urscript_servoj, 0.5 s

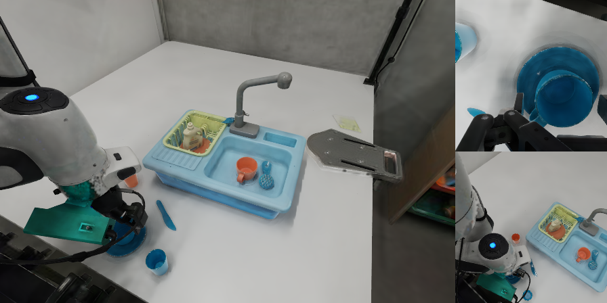R joints -9 37 12 -149 56 190 -69, 348 -45 39, 0 0 -100, -25 97 0, 80. Camera 205 -375 545, 65 28 -70, 39 -92 0
servoj([-0.1633, 0.6502, 0.2147, -2.6075, 0.9846, 3.3133, -1.1973])
rq_move(22)

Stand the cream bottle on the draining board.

servoj([0.2576, 0.4862, -0.1842, -2.6235, 0.9397, 3.0571, -0.9882])
rq_move(24)
